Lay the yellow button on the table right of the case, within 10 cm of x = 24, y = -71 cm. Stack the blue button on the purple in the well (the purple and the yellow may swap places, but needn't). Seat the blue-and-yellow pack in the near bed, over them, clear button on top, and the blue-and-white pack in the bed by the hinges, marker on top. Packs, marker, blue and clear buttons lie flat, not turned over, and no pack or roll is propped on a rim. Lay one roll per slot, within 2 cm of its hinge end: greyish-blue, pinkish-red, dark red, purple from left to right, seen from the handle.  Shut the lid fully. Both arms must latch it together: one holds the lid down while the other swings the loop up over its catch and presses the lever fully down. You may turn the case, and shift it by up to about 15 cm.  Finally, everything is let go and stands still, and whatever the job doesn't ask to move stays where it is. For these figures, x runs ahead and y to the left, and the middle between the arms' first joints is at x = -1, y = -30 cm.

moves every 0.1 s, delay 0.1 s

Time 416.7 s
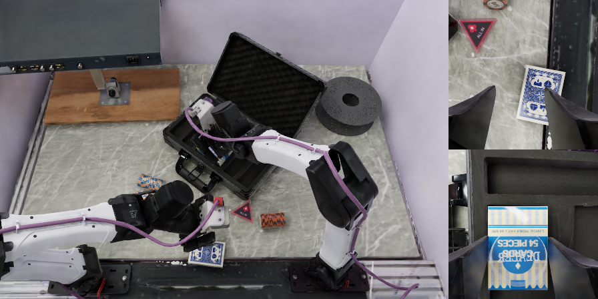C559 R492717384450570551562488578064 L497711317577563508507504400057

R494502500504501506490
R493502498503501505490
R492502496502501504490
R493502495501501504490
R493502495501501504490
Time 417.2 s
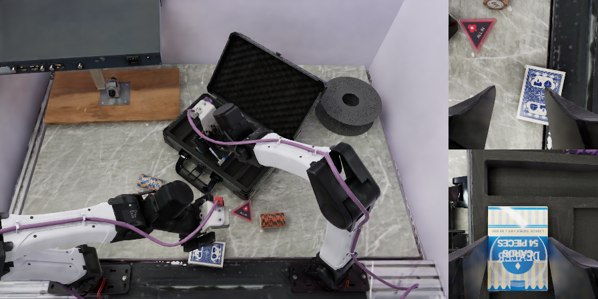C559 R492717384448567553562487577064 L497711317577563508507504400057

R493502495501501504490
R493502495501501504490
R493502495501501504490
R493502495500501504490
R493503495500501503490
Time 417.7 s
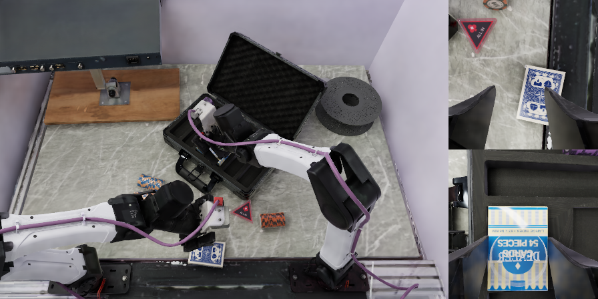C559 R492717384448567553562487577064 L497711317577563508507504400057

R493502496500501503490
R495502497
R497500499
R497500499
R497500499
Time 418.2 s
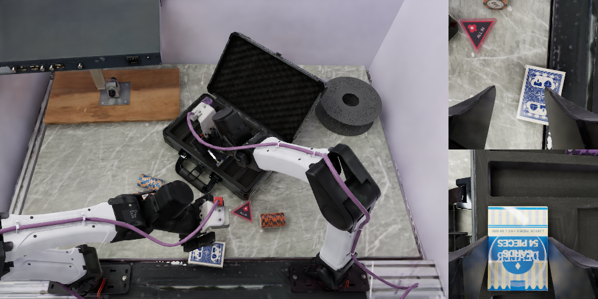C559 R491718383448565555563487576064 L497711317577563508507504400057

R498499499
R498500499
R498499499
R498500499
hold
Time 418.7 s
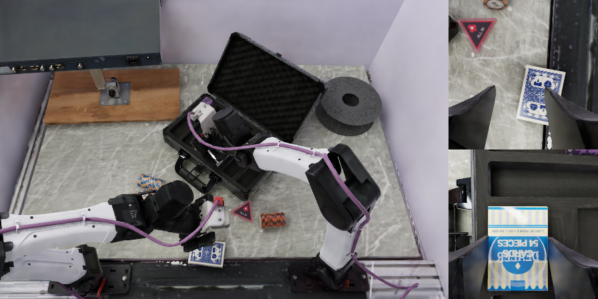C559 R491718383447565555564488576064 L497711317577563508507504400057

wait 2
R498501499
R498502499
R499503499499499501490
R499504500
R500505500497499502490
R500505500496499503490
R500505500496499503490
R500505500497498502490
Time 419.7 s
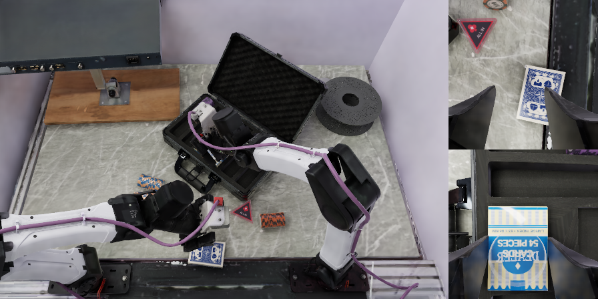C559 R491718383447565555565490575064 L497711317577563508507504400057

R501505500497498502490
R501505500498498501490
R501505500
R501504500
R501503500
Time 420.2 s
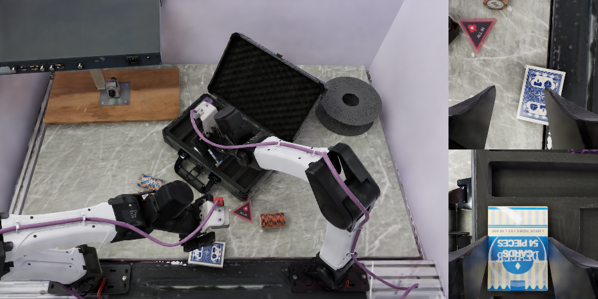C559 R491718383445565553565493576064 L497711317577563508507504400057

hold
hold
hold
hold
R501502500500499499514
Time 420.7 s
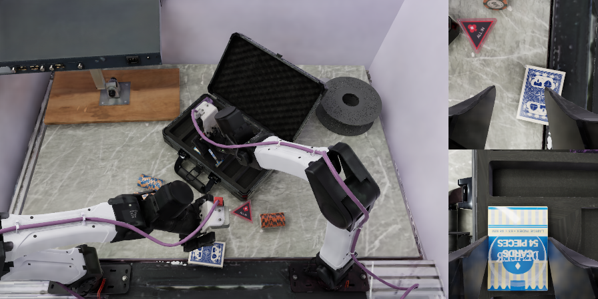C559 R491719383445565552564494576064 L497711317577563508507504400057

R501501500500500499514
R501501500500500499512
R503500503
R504500504502502498500
R504500504502502498500
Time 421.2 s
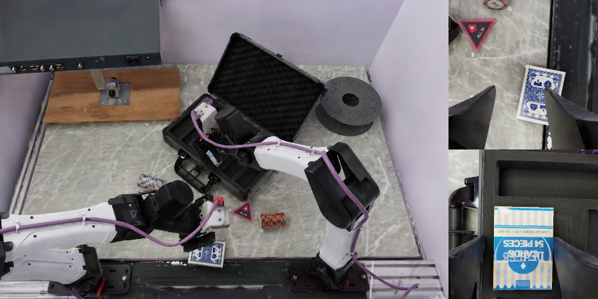C559 R490719382443565550562495578077 L497711317577563508507504400057

R504500504502502498500
R504500503501502498500
R503500503
R505492505502502499500
R506485507503502500500
R506471506506502502500
R506457506509502505500
R504450508510501507500
R500445512511501510500
R497458521509500509500
R494469530508500509500
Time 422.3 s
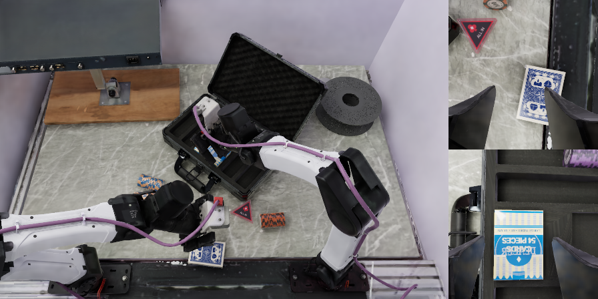C559 R491711382441561554563492577077 L497711317577563508507504400057

R490474544507500510500
R484476553507499511500
R482479550507497510500
R483480549507496511500
R483479549507496511500
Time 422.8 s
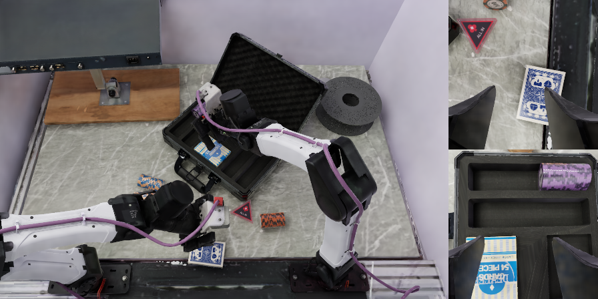C559 R490711396441557557566493575077 L497711317577563508507504400057

R482477553508496512500
R484477552508496511500
R485477545508496511500
R487477538507496510500
R488476532507496509500
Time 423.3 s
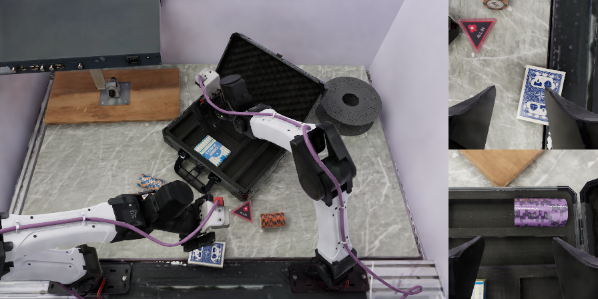C559 R486713411437552558566496575077 L497711317577563508507504400057

R489475527507496508500
R491475524506497508500
R492476521506497507500
R493477521506497507500
R494478520506498507500
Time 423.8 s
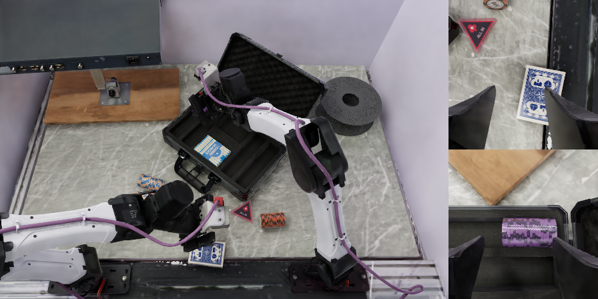C559 R484713418435550558565497576077 L497711317577563508507504400057

R494478520505498507500
R495478520506498507500
R495476518506498507500
R496476515505498506500
R496476513505498506500
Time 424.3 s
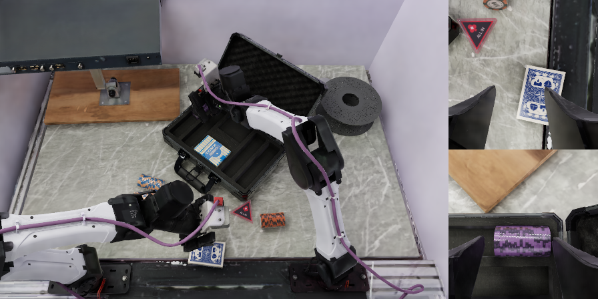C559 R483714421434549558565497576077 L497711317577563508507504400057

R495475512505498506500
R496477510505498506500
R497478510505498505500
R497480509504498505500
R498484507504499504500
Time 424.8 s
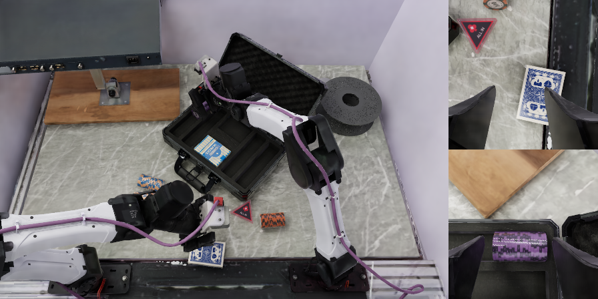C559 R483711423433546558564497577077 L497711317577563508507504400057

R498492503502499502500
R498498500
R499501498
hold
hold
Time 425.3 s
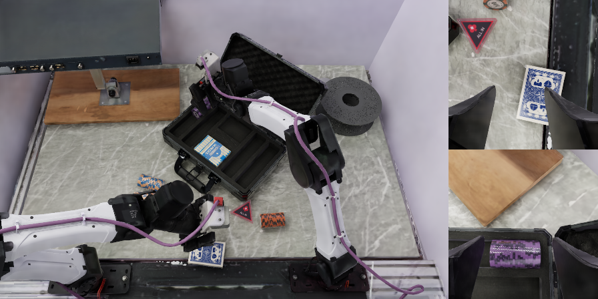C559 R482708424431542559563497577077 L497711317577563508507504400057

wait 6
R500511499498501499508
R500519499498502498508
R500519499497502498506
R500524499497502498500
R500523499497502498500
R500519499498502499500
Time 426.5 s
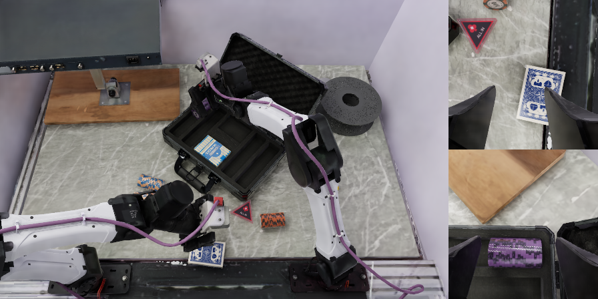C559 R483711424431544558563497577084 L497711317577563508507504400057

R500518499498502499500
R500517498498502499500
R500518498497502499500
R500520498497502499500
R500520497497502498500
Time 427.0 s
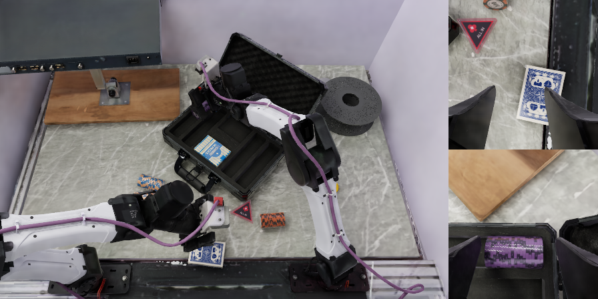C559 R483715425432545557564498577084 L497711317577563508507504400057

R500520498497502498500
R499516498
R499513497
R499509497
R499507498
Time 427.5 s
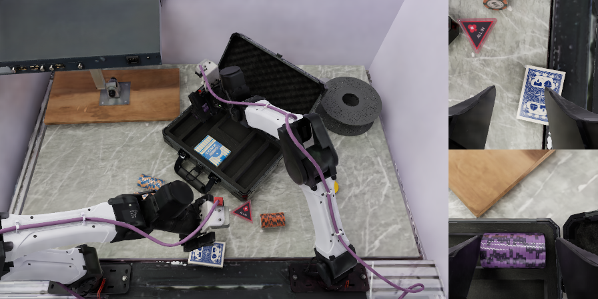C559 R483718425433548557564499577084 L497711317577563508507504400057

R499507498
R499507498
R499507498
R499506498
R500506498
R501505498
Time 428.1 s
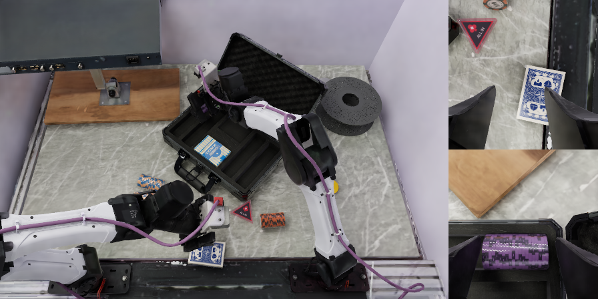C559 R482719424434548557565499576084 L497711317577563508507504400057

R502504499
R502504498
R502504498
R502504498
R502504498
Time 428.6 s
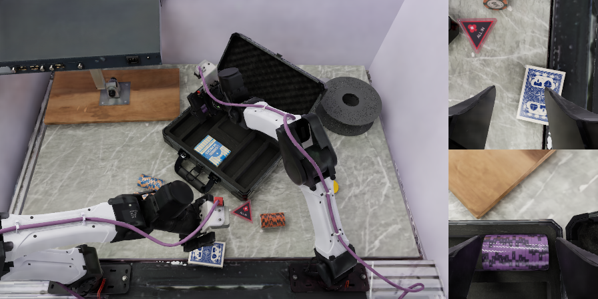C559 R482719425433547558565498576084 L497711317577563508507504400057

R502503498
R502503498
R502504498
R502503498
R501503498499500500469
R501503498499500500469
R501503498498500500477
R501503497498499499487
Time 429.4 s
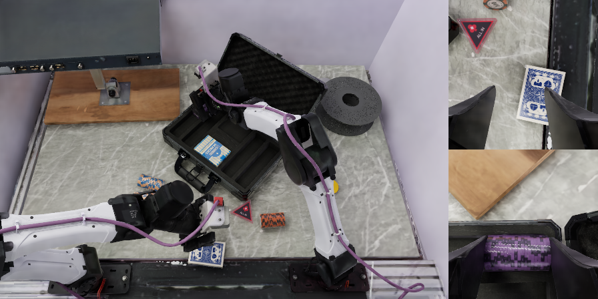C559 R482719425434547559566498576067 L497711317577563508507504400057

R501503497498499499487
R501503498498499499487
R501504498
R501503497
R500499497499499500490
R500495497
R500491497500499500490
R500487497501499501490
R500481497502499501490
R501475497503499502490
R501470497504499502490
R501464497505499503490
R500458498506500504490
R499453500507500505490
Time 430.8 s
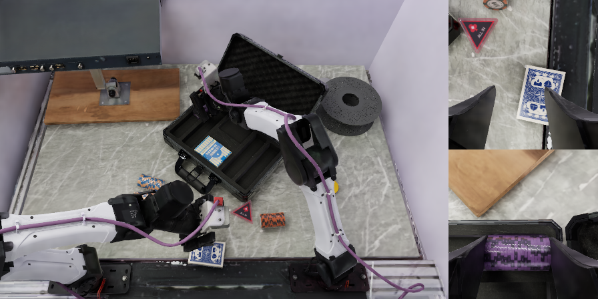C559 R483719424434548558565498576067 L497711317577563508507504400057

R498453502507500505490
R498453504508500505490
R496453505509500506490
R496453506509500506490
R496453506509500506490
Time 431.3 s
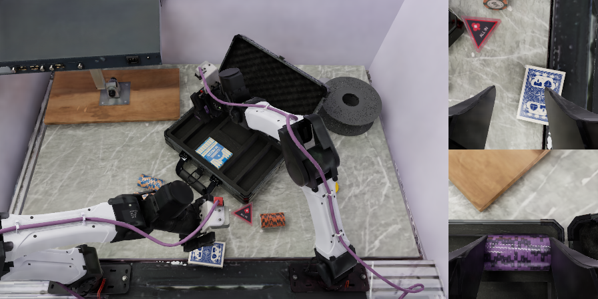C559 R483719422434549557565499576067 L497711317577563508507504400057

R496453506509500506490
R496454506510500506490
R495456508510500507490
R495462509510500506490
R494474510509500505490
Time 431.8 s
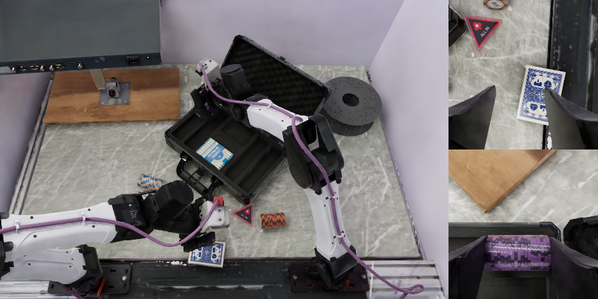C559 R484712421434548557565499576067 L497711317577563508507504400057

R494488509507500504490
R495495509505500503490
R496497507504500502490
R497500505
R498503503
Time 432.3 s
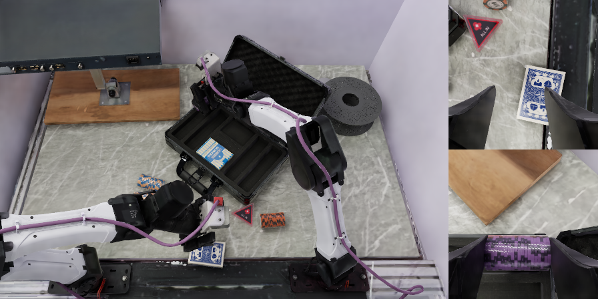C559 R483706423432542560565496576067 L497711317577563508507504400057

R499505503
R499506502
R499507501
R499507501
R500506501
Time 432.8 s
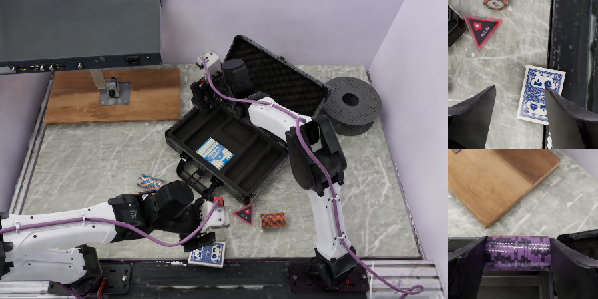C559 R482706424432540561565496576067 L497711317577563508507504400057

R500503501
hold
R500496501
R500496501
hold
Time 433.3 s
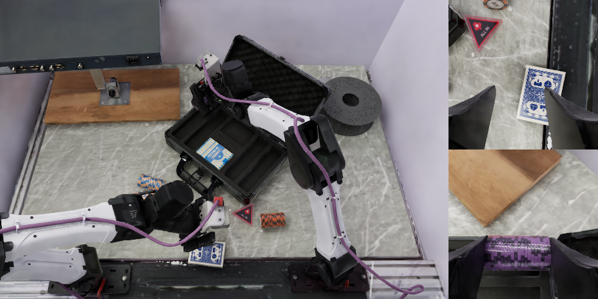C559 R482707424432541561565496576067 L497711317577563508507504400057

hold
R501502499
R501502499
R501502499
R501502499
R501488498501500501490
R501475498504500502490
R506472494504500502490
R511470489505500503490
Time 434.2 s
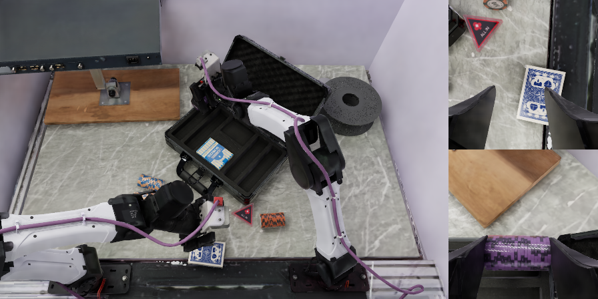C559 R482707424432541561565496576067 L497711317577563508507504400057

R521471480505500502490
R529474471505500502490
R536478468505500502490
R539481470506500502490
R534483475506499502490
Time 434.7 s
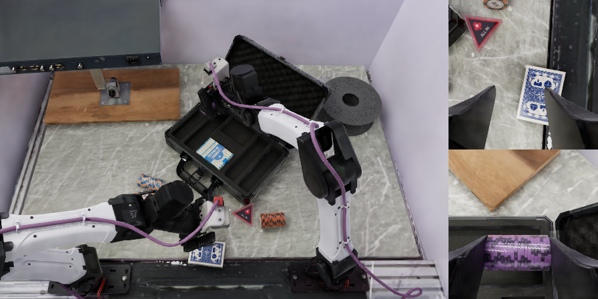C559 R490704415432541561565496576067 L497711317577563508507504400057

R532484474507499502490
R531485472507498502490
R530487470506498501490
R532488469505498501490
R533489469506498501490
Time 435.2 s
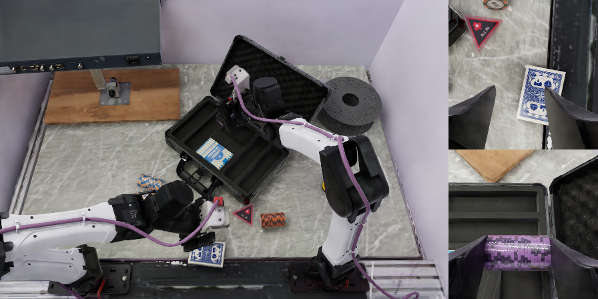C559 R503702405433541562566495575067 L497711317577563508507504400057

R533493468505498501490
R534498467505498500490
R534501467504498500490
R532503467504498500490
R530505469504498500490
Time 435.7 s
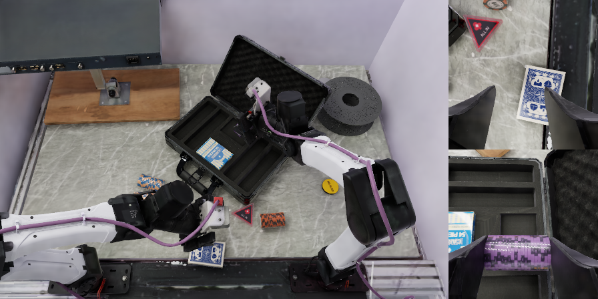C559 R516701395433539563567493574067 L497711317577563508507504400057

R525505472504497500490
R521506476503497500490
R517506479503497500490
R512506482502497500490
R509507483502497500490
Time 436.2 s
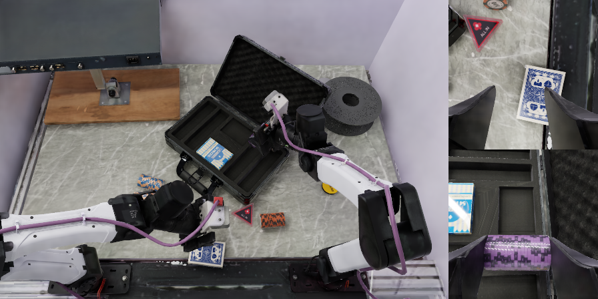C559 R525702387434538565567491574067 L497711317577563508507504400057

R508507485502497500490
R508508486
R509507487
R508507487
R508507486
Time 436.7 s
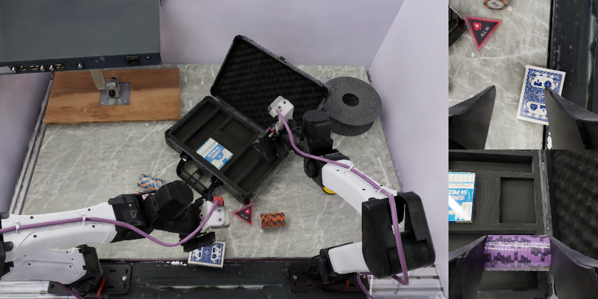C559 R528703384433537564566491574067 L497711317577563508507504400057

R506507487
R504507489
R502506491
R501506492
R501506492
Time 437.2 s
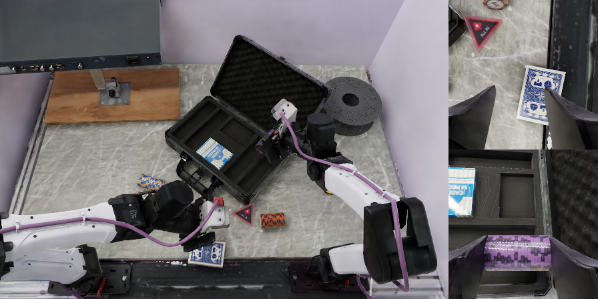C559 R530703383433537564566490574067 L497711317577563508507504400057

R501506492
R501505493
R500503496
hold
hold
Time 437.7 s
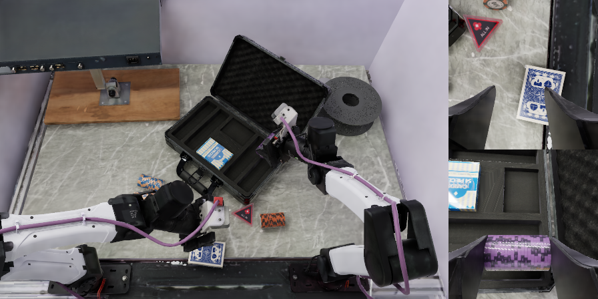C559 R530704380432537563565490575067 L497711317577563508507504400057

hold
hold
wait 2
R503509498497501499490
R506517495495501499490
R508524494492501498490
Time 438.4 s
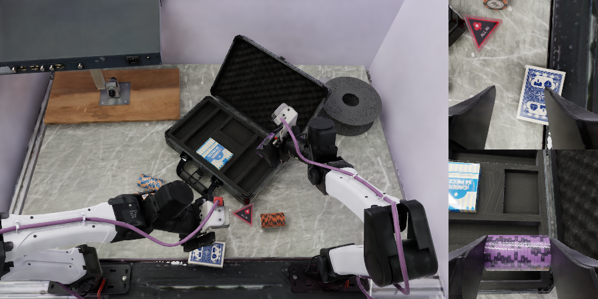C559 R530705380432536563565490575067 L497711317577563508507504400057

R508527494491501498490
R504522496493500498490
R501524495492499499490
R500526495491499499490
R500521497492499499490
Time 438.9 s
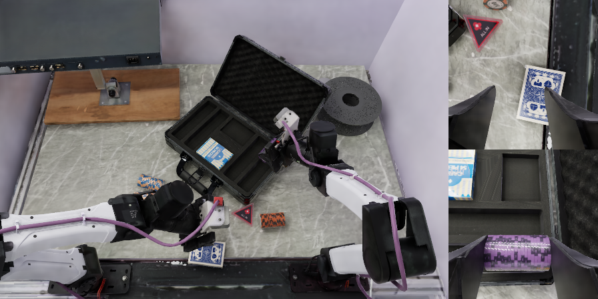C559 R532710379433540562566493575067 L497711317577563508507504400057

R500520498493500499490
R500518498493500499490
R500518498493500499490
R500519498493500499490
R500519498493500499490
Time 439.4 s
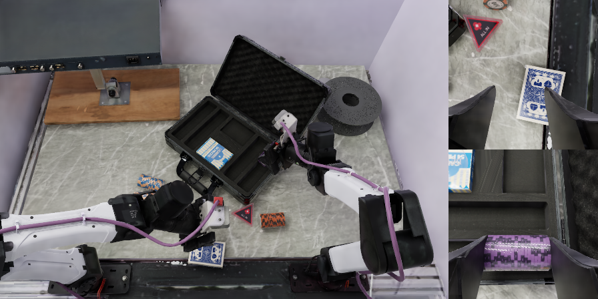C559 R533714379433544560565496575067 L497711317577563508507504400057

R500519499493500499490
R500516499494500499490
R500512499495500499490
R500508499496500499490
R500507499496500499490
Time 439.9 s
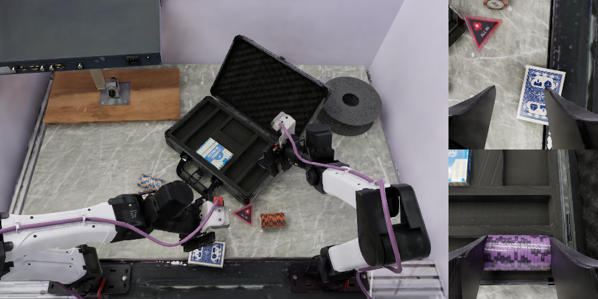C559 R533717379434546559565498576067 L497711317577563508507504400057

R500507499497500500490
R500507500497500500490
R500507500497500500490
R500505500
hold
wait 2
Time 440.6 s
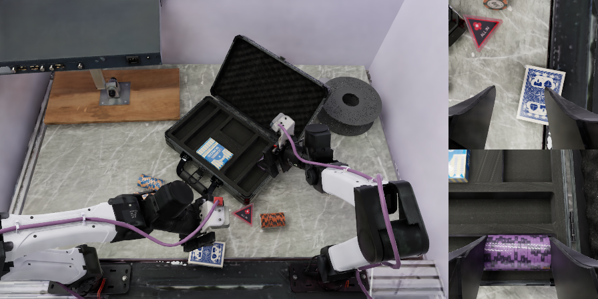C559 R533719378434548557565499576067 L497711317577563508507504400057

R500500500499500500518 L500500500500500500508
R500500500499500500518 L500500500500500500508
R500500500499500500516 L500499500500500500506
hold
R500503498
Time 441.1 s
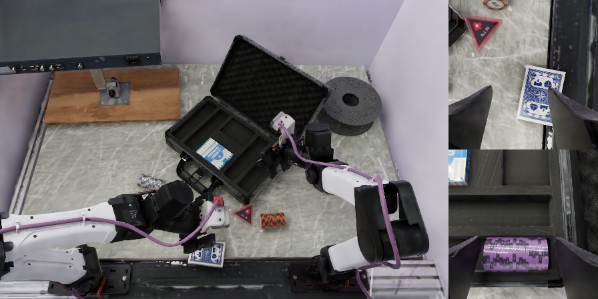C559 R532718379433547558565499576084 L497711317577563508507504400065

R500503498
R500503498
R501503498
R501503498
R500494498501500500500
R500485499505500500500
R500469499510500501500
R500454500515500502500
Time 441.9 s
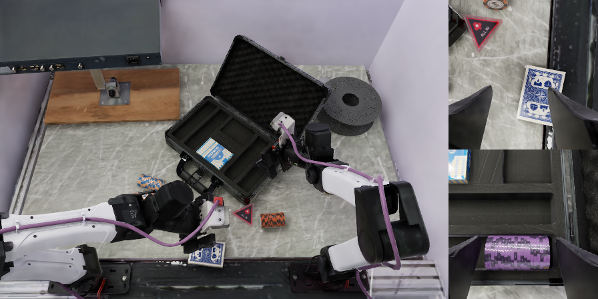C559 R533717378433547558565499576084 L497711317577563508507504400065

R500459500514500502500
R509468497511505502500 L506500502
R518477495507510502500 L513501505
R532485491503517502500 L525502509
R544494486499523502500 L536500513
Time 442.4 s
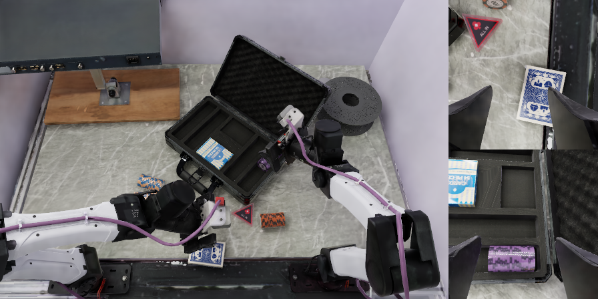C559 R534701379433534567567489573084 L498712317576564508507503400065

R536508487495519501500 L532496511502500497500
R534515487492519501500 L537494512502500496500
R532518488491519501500 L540494512502500495500
R534518487491519501500 L544495514502500496500
R537514486493521501500 L547497514501499496500
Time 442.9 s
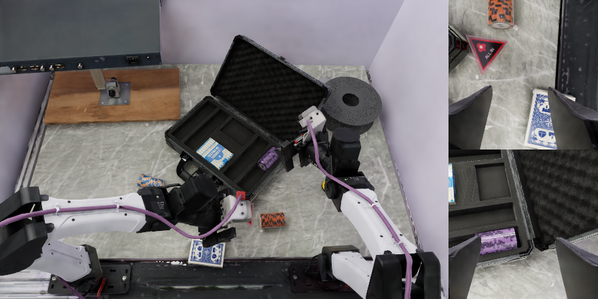C559 R546697376448532579581490558084 L509714322575565507507503400065

R537513487493521501500 L548496514501499496500
R536515486492520501500 L549495514501499496500
R538516486492521502500 L549497515501499496500
R540516485492522502500 L548498514501499497500
R536516486492521502500 L542499512501499497500
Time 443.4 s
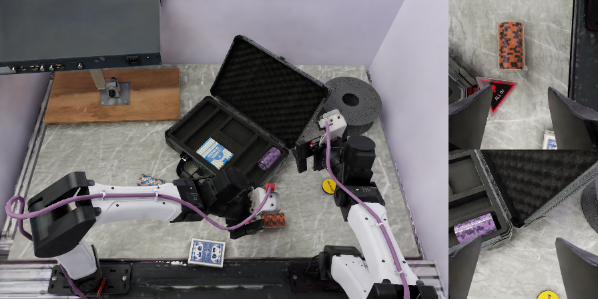C559 R558695373465533588592493539084 L525715327576565507506503400065

R539516485492522502500 L539499511
R543516484492524502500 L535500509
R549514483492527503500 L526499506
R550511482493528503500 L516500502
R536510486494521502500 L506501498
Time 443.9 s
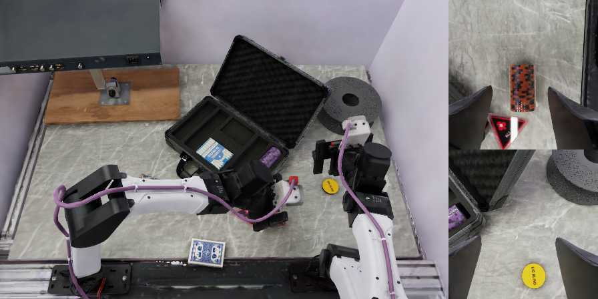C559 R573695369488537592599496514084 L538715332577563508507504400065

R532508488494519502500 L504500498
R529504490496518501500 L504500498
R531500491497518501500 L504500498
R528497493499516500500 L504500498
R524495494500514500500 L503501499
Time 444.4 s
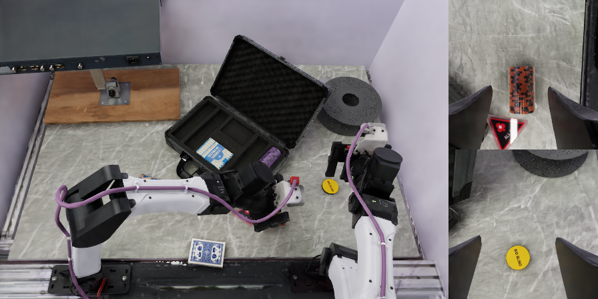C559 R584698365506544590600499494084 L539715331577563508507504400065

R520495495500512500500 L502501500
R518495496500511500500
R517494496500510499500
R517495497500509499500
R517497496500509499500
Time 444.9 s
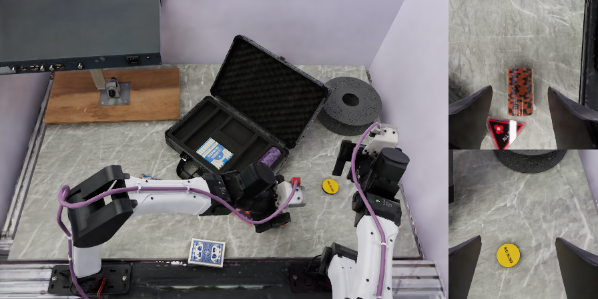C559 R589697363514545588599500484084 L539715331577563508507504400065

R517497496500509499500
R513497497500508499500
R510497498500507499500
R508497499501505499500
R507497500501505499500
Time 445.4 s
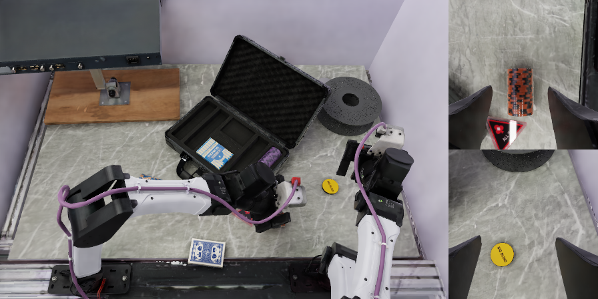C559 R592697362519545587598500479084 L539715331577563508507504400065

R506497500501504499500
R506498500501504499500
R505497500501503499500
R504497501
R503498501
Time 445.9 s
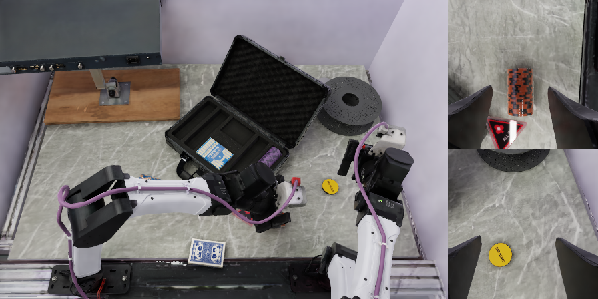C559 R593697362521546586597500476084 L539715331577563508507504400065

R502497501
R501497501
R501497501
R500498501
R500498501
R500498501
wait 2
